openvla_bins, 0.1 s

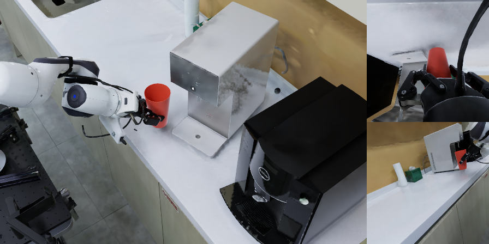R -92 -35 1483, 63 11 77, -55 -63 55, 71. Camera 1193, 0 -65 -76

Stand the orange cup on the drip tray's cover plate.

136 131 125 128 128 128 154
